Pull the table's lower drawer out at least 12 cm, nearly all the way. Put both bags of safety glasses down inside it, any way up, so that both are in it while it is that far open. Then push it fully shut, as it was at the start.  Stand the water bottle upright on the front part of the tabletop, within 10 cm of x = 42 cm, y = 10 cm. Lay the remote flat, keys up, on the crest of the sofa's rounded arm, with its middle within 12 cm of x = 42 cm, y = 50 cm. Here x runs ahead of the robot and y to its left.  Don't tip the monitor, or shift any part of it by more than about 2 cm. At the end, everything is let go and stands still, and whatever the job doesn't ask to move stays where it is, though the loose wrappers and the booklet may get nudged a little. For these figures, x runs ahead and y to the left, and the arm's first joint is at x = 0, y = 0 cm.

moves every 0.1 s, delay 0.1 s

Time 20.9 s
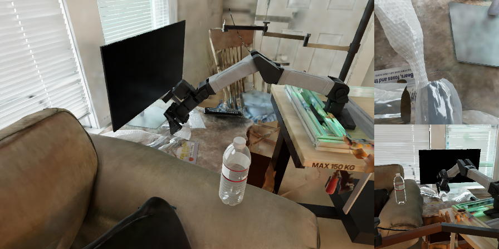C533 R480649461435574517528503596067

R499509499499497498500
R501506498499497498460
R501504498499497499460
R502503497499497499460
R502503497500497499468
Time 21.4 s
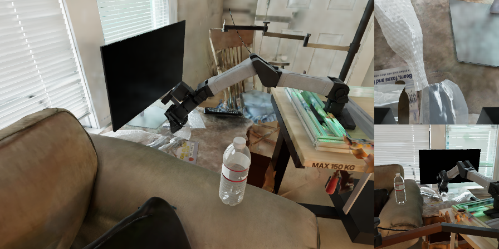C533 R479651461435574517528503596028

R502503498500497499477
R502503498500498499478
R502503498499498499478
R502502499
R502502499
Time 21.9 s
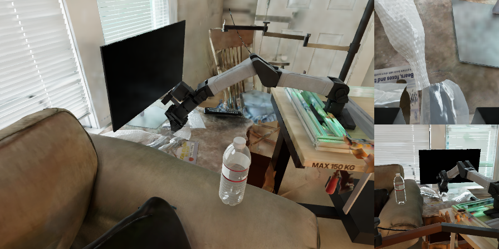C533 R479651461435574515526503597023

R502502499
R502502499
R502502499
R502502499
R501502499
R501502499
R501502499
R501502499
R501502499
R501502499
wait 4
R501495500
R501488500
R502474500
R503460499
R509443499
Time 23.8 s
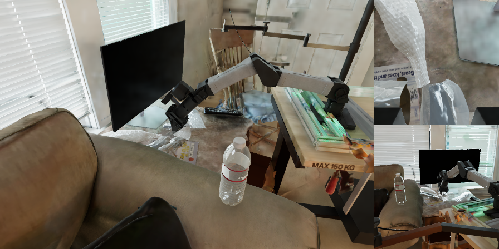C533 R481651461437576514525503597023

R512426499501501504490
R502428500502501507490
R505426499502505510490
R517432498502510509490
R531449496502517506490
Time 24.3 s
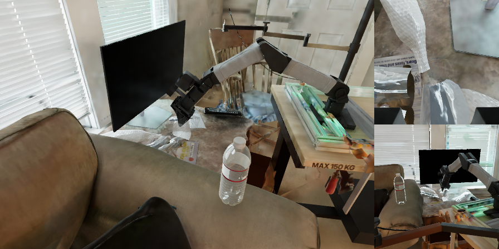C533 R490639459441579514527503596023

R532459496502522506490
R522466496503519507490
R522470495503520507490
R525470497503523508490
R521467499503521508490
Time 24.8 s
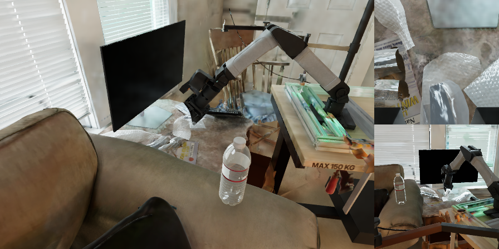C533 R506637457448582526546501589023

R520466499504522510490
R522466498504523510490
R519468499504520509490
R521470498503521509490
R527472498503523509490
